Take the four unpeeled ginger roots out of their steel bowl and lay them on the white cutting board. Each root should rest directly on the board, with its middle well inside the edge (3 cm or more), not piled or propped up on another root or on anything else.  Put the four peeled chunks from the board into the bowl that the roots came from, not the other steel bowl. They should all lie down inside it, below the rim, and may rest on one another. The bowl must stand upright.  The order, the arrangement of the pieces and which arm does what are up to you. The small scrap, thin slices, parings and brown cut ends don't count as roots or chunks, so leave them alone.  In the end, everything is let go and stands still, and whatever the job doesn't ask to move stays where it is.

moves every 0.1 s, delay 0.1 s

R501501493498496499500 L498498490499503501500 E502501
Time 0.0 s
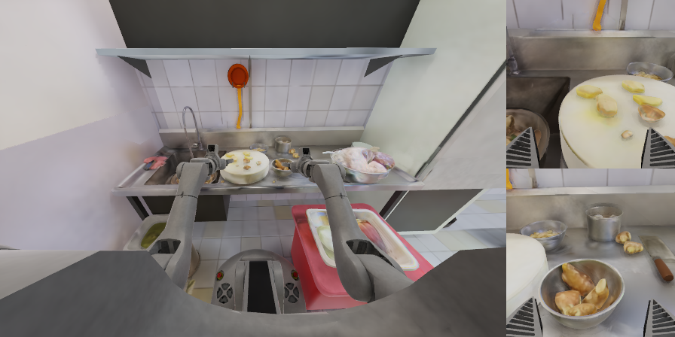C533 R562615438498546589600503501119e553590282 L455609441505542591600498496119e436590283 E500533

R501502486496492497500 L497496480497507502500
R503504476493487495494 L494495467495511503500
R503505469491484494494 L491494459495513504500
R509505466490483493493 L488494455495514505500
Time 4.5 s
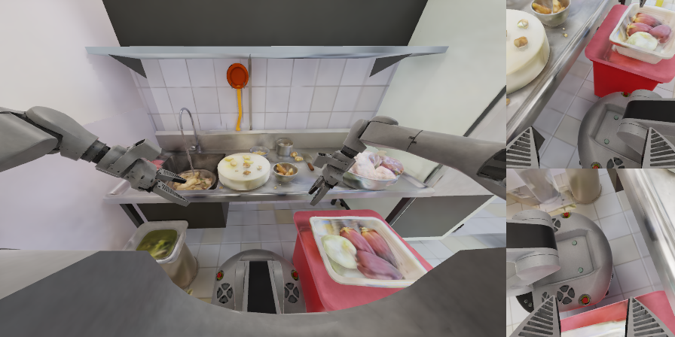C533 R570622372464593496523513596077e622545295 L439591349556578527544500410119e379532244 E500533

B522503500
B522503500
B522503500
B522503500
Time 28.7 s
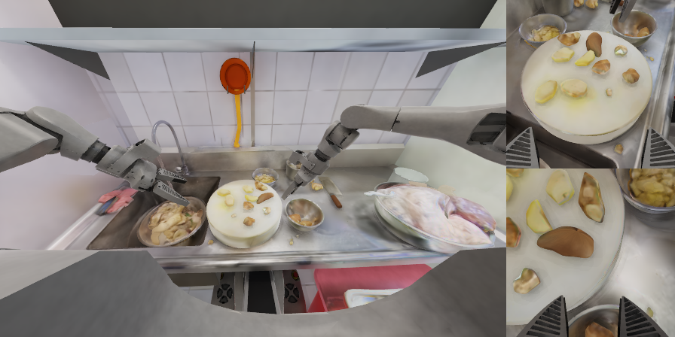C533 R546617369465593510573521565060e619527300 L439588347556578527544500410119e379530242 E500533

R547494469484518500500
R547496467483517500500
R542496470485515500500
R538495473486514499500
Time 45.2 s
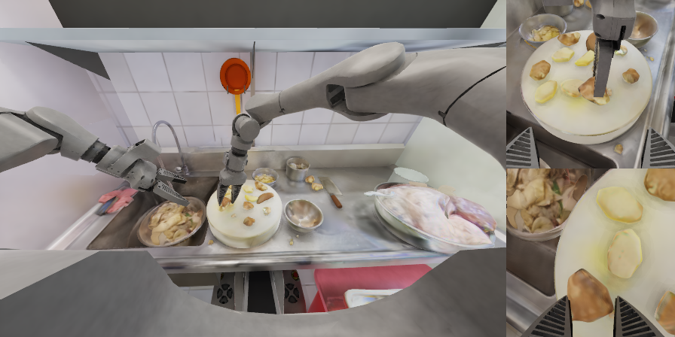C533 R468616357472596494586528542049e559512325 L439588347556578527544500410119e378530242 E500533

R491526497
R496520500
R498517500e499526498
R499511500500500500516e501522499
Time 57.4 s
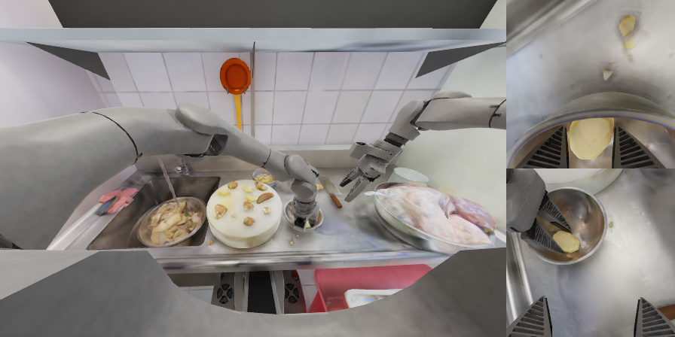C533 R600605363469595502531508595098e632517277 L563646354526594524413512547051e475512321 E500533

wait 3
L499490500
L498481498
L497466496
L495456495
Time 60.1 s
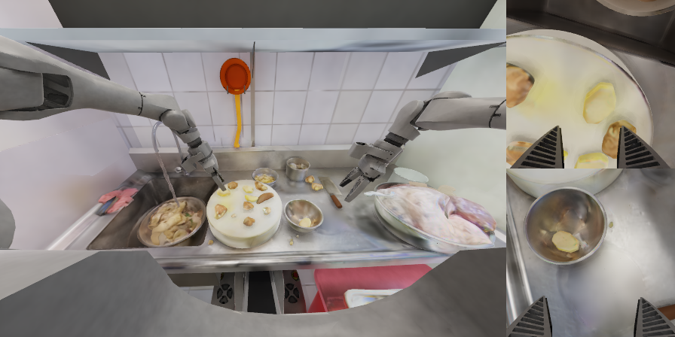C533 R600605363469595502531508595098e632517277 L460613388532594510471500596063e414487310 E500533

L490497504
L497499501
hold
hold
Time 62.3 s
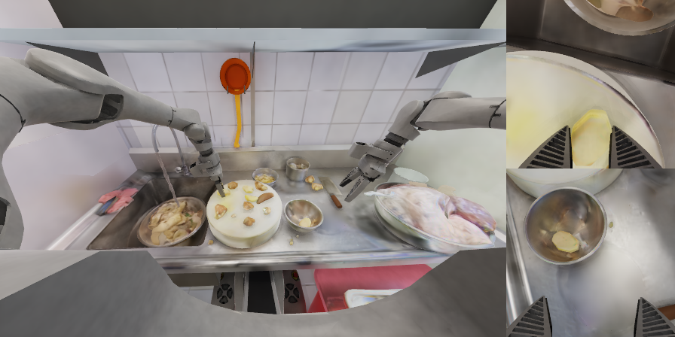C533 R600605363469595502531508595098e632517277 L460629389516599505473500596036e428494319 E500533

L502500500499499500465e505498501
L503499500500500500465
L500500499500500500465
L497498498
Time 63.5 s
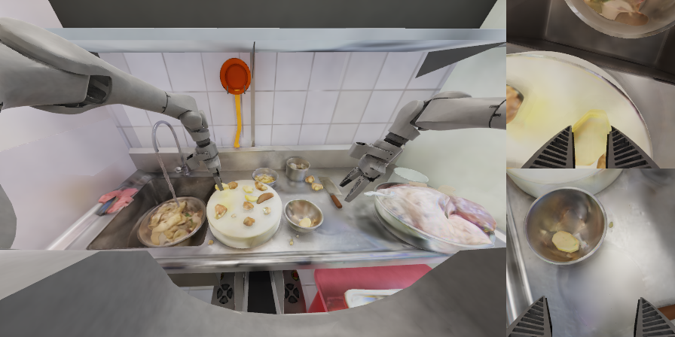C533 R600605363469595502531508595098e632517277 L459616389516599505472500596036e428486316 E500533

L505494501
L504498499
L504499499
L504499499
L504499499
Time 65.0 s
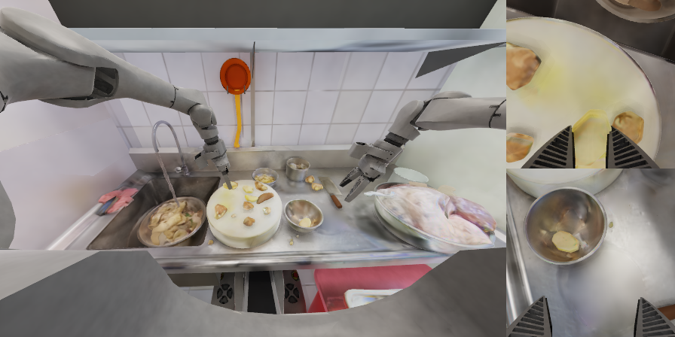C533 R600605363469595502531508595098e632517277 L476614386518598506461502592036e434485317 E500533

L555509478497486501490
L555509477497486501490
L554508479497486502490
L555508480497486502490
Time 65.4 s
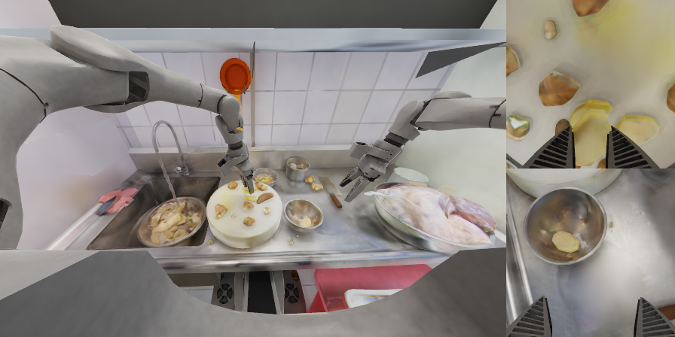C533 R600605363469595502531508595098e632517277 L502616378518598506442506581036e444487320 E500533

L557508480498486501490
L557507480498486501490
L560506483498486501490e547508497
L561507485499486500490
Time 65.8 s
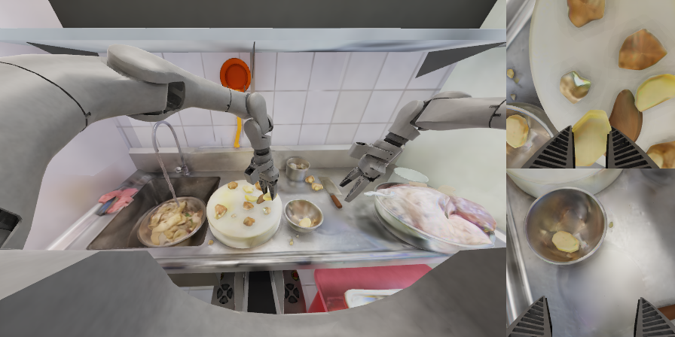C533 R600605363469595502531508595098e632517277 L526618369517598506426509566036e460492321 E500533

L562507484500486500490
L557512485500487500490
L554517485499488500490
L536525489499493500490
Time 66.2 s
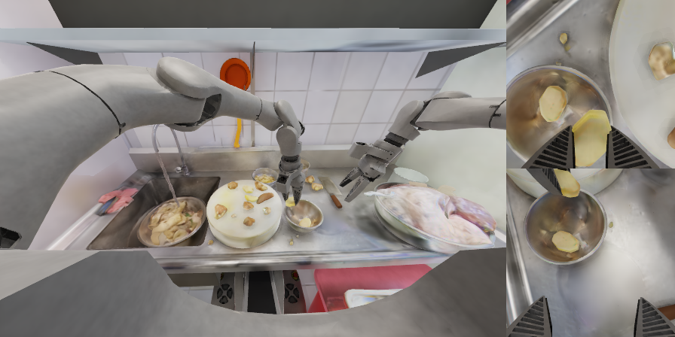C533 R600605363469595502531508595098e632517277 L550622363516598508414510550036e476498318 E500533

L521531493500497500490
L508535497e509531500
L502536499e505531501
L497533499
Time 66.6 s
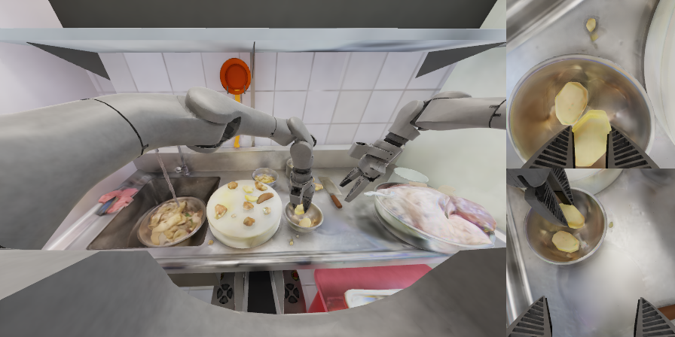C533 R600605363469595502531508595098e632517277 L555634361516598508413511548036e484508316 E500533

L499526499
L499520500
L499516501
L498509501500500501514
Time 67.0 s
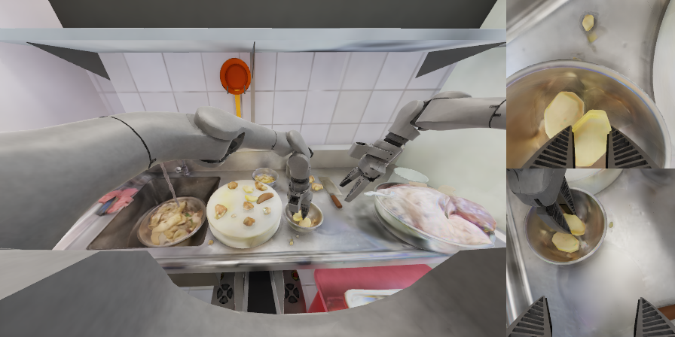C533 R600605363469595502531508595098e632517277 L556642361517598508413511548036e485514316 E500533

L498504500500500501513e498508501
L497502500500501501512e496505502
L494504500
L495502501
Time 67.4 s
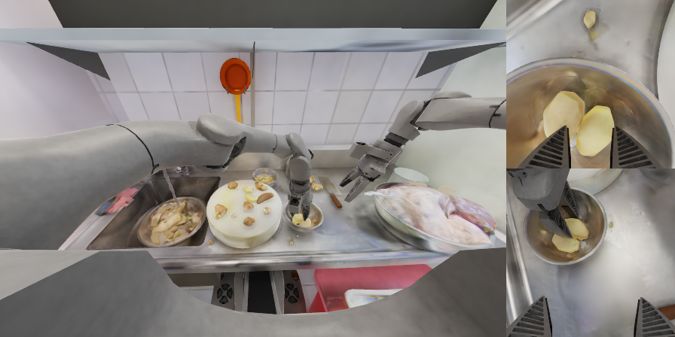C533 R600605363469595502531508595098e632517277 L556643361517598508413511547047e486516316 E500533

L496502500
L496501500
L496501501
L497501501
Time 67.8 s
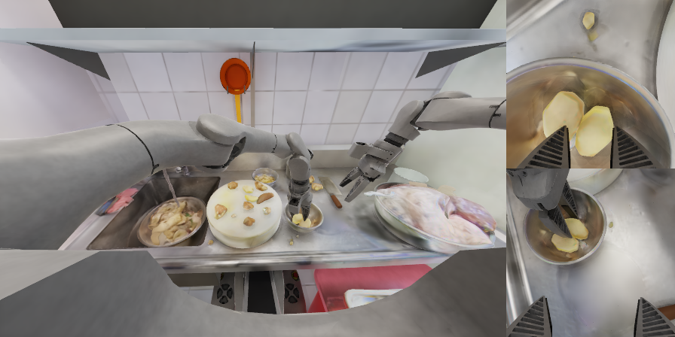C533 R600605363469595502531508595098e632517277 L556643361517598507413511548047e486516316 E500533

L497501501
L497501501
L497501501
L498501501
L498501501
L498501500
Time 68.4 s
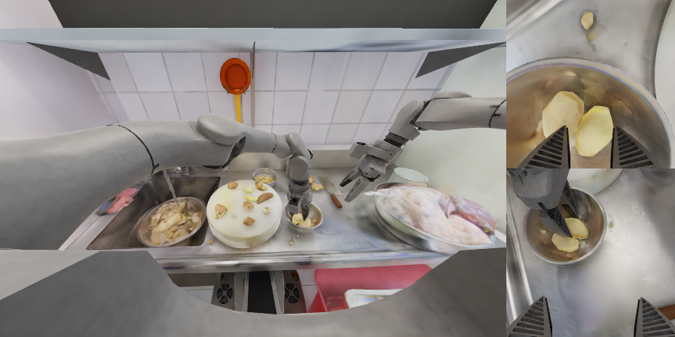C533 R600605363469595502531508595098e632517277 L556643361516598508413511548048e486516316 E500533

hold
hold
hold
hold
L498491500
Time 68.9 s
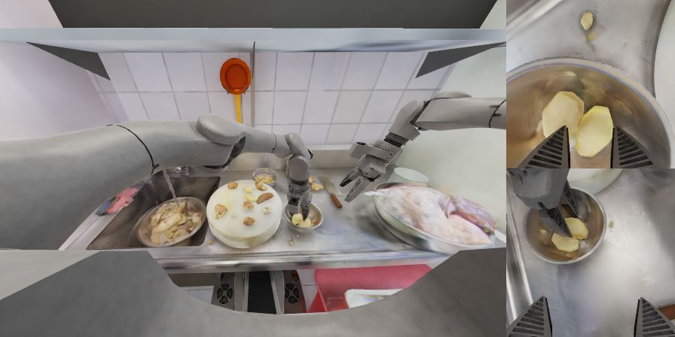C533 R600605363469595502531508595098e632517277 L555643361516598508413510548048e484515317 E500533

L498482500
L500465500
L500454501
L492456505500493499500
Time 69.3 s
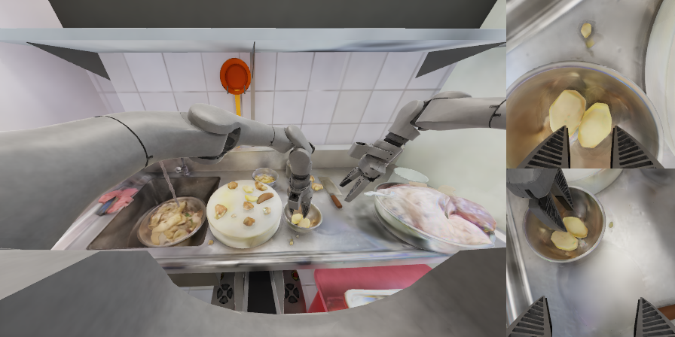C533 R600605363469595502531508595098e632517277 L554632360515599507413510548048e479510319 E500533

L485463508499487500500e467482511
L474472513499481500500e461487512
L465482514497477500500
L466487515497475500500
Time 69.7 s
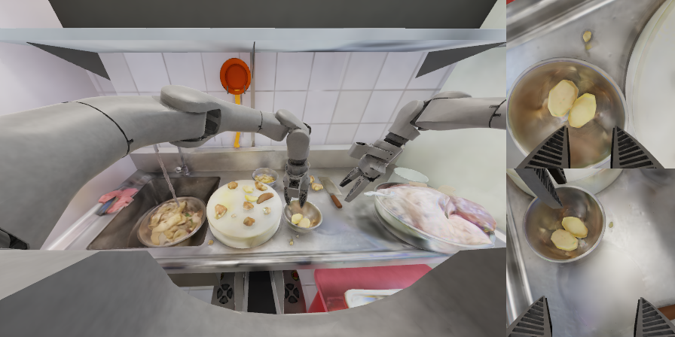C533 R600605363469595502531508595098e632517277 L544621363512599508404510526048e468503322 E500533

L471490514498474500500
L475493511498475500500
L476493510497475500500e486484499
L475494510497475500500e490481497
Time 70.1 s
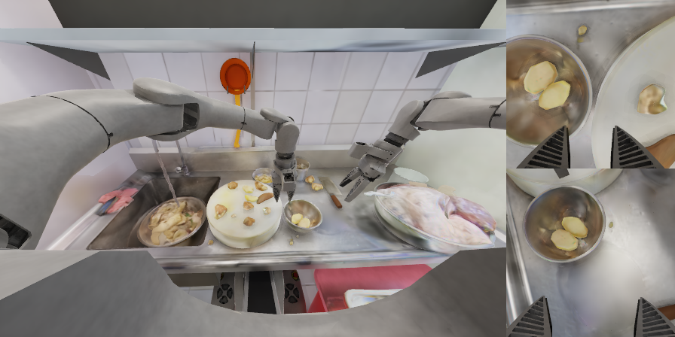C533 R600605363469595502531508595098e632517277 L532619366508599507401509491048e457500323 E500533

L476490515499475500500
L474492514499475500500
L471495512498475500500
L471495511497475500500e491488497
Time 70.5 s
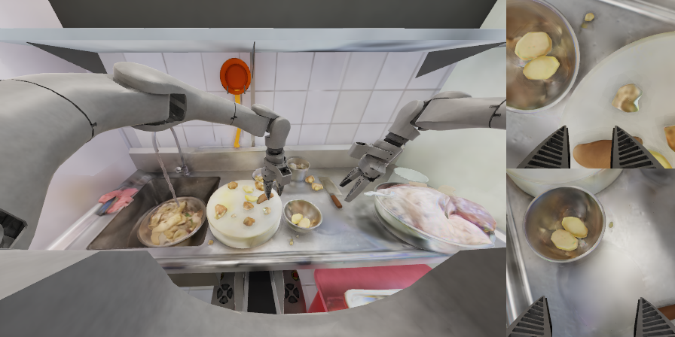C533 R600605363469595502531508595098e632517277 L522617371505600507410508457048e453495323 E500533

L472495510497475501500e495487497
L476491514499475501500
L475494511498475500500
L472495510497475500500
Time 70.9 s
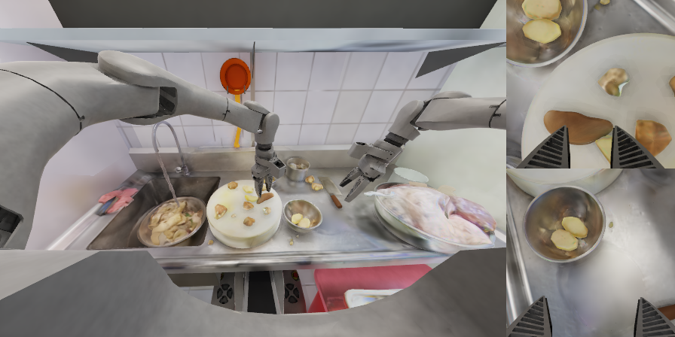C533 R600605363469595502531508595098e632517277 L510616375502600504430504428048e450492322 E500533

L469494511497475500500e495491497
L471493512498477500500e498489497
L475490515500480501500
L483492511500486500500
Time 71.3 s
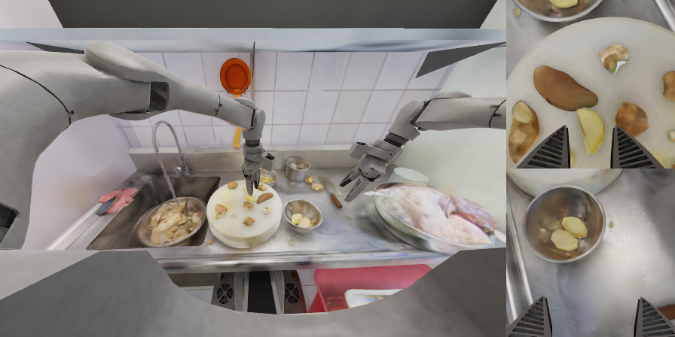C533 R600605363469595502531508595098e632517277 L499614378500600500456501410048e448490321 E500533

L489495506499490500500
L495497503499495500500
L499498501
hold
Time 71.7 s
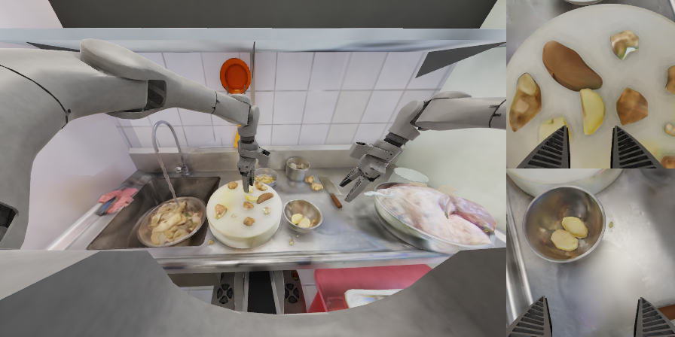C533 R600605363469595502531508595098e632517277 L495613380500600500463500407048e447489321 E500533

L502500499
L502500499
L502499499
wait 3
L503511499500494500500
L504522497500488500500
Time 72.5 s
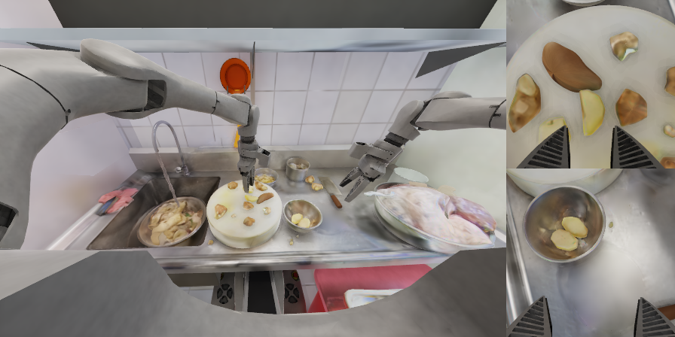C533 R600605363469595502531508595098e632517277 L496614380500600500466500406048e447491322 E500533

L502530496500490500500
L501532497500494500500
L501526498500497500500
L500519499
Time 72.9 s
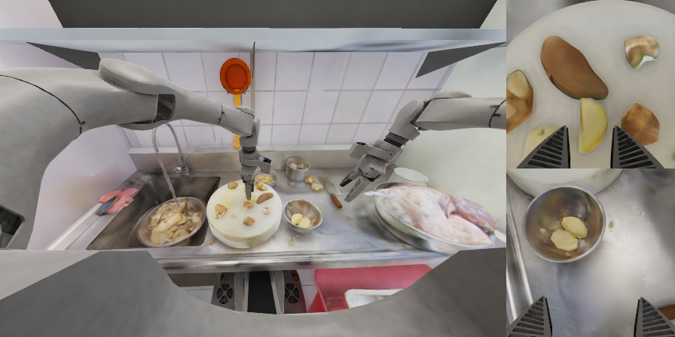C533 R600605363469595502531508595098e632517277 L497625379500600500476500403048e449496323 E500533

L499513500
L499510500
L499506501500500500460
L499503502500500500460
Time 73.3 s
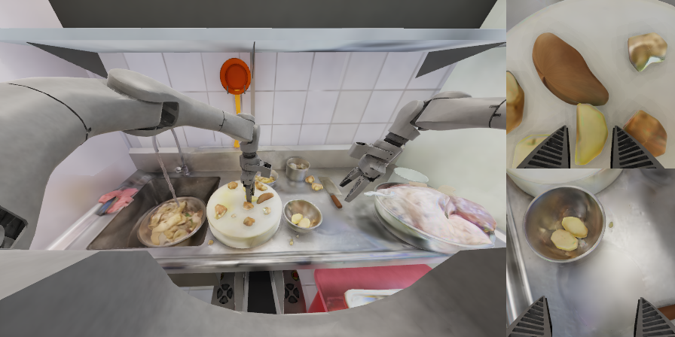C533 R600605363469595502531508595098e632517277 L497628378501600500477500403029e450499324 E500533

L499501502500500500472
L499501501500501500472
L499501500500501500472
L499498500
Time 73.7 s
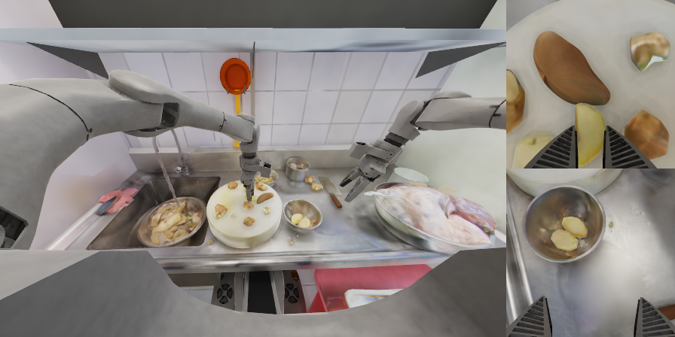C533 R600605363469595502531508595098e632517277 L497629379501600500477500403029e450499324 E500533

L499495500e503493499
L500488501e503489498
L503482502
L502476500
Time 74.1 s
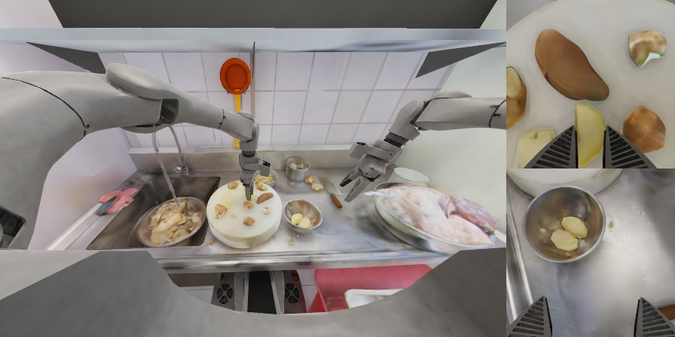C533 R600605363469595502531508595098e632517277 L497625379500600500476500403029e450496323 E500533

L501471499
L501474501
L500481501
L499490500
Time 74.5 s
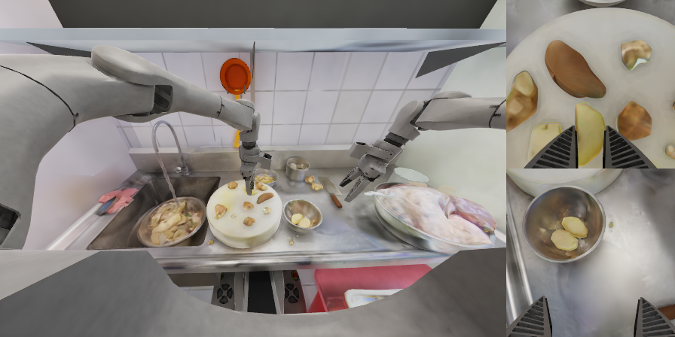C533 R600605363469595502531508595098e632517277 L497616379500600500476500403029e449491322 E500533

L499496500
hold
hold
L510500495501502499490
L520501491501504498490
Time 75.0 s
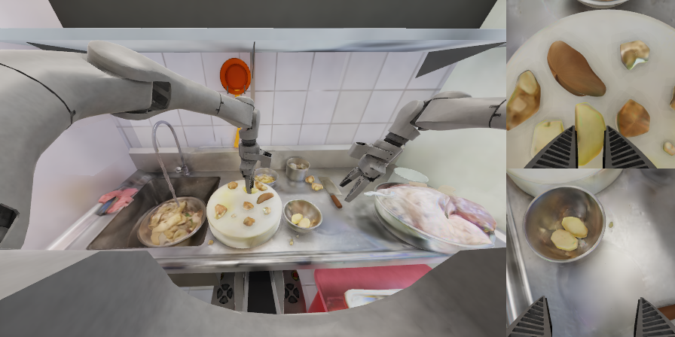C533 R600605363469595502531508595098e632517277 L498615378501600501475501403029e450490321 E500533

L537503485503509497490
L549506480504512496490
L557507474504515496490
L559507473505516495490
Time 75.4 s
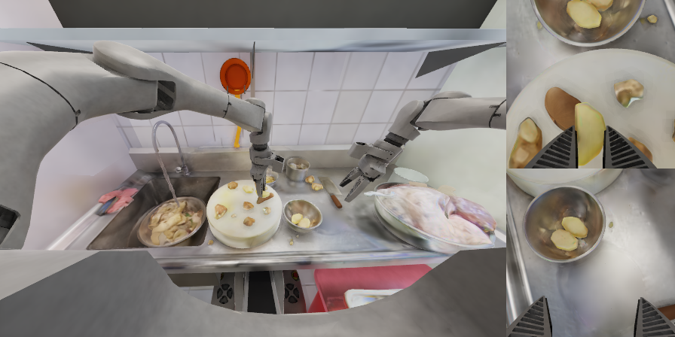C533 R600605363469595502531508595098e632517277 L516617372507600505461507408029e453490321 E500533

L561506473506518495490
L562506473506518495490
L562509474505517495490e521515502
L560512474505515495490e523520501
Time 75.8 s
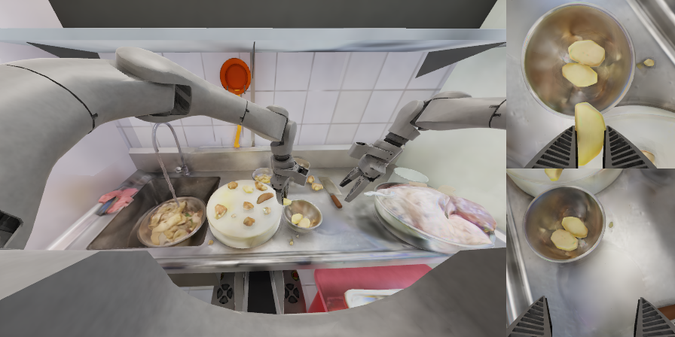C533 R600605363469595502531508595098e632517277 L541618362516598511441519421029e460493321 E500533

L543523478503511496490
L530529485502508497490
L515533493501504499490
L507534496
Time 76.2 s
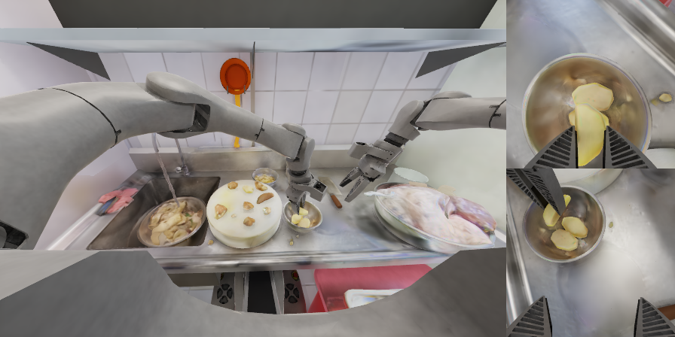C533 R600605363469595502531508595098e632517277 L554629356521597512434523429029e467501322 E500533

L503530499
L503525499
L503518500
L503514500
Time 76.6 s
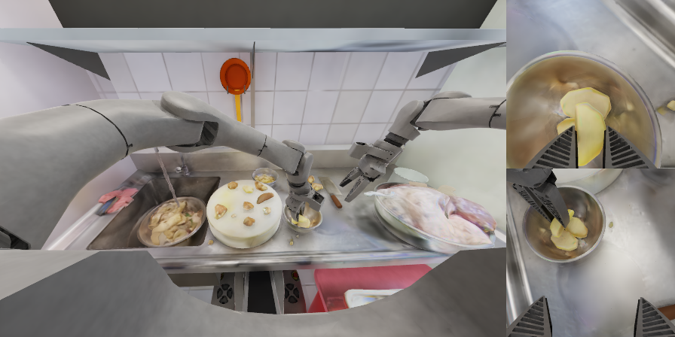C533 R600605363469595502531508595098e632517277 L554639356521597512434523429029e470508322 E500533

L502507500500501499514
L502502500500501500513
L501500502501501500512
hold
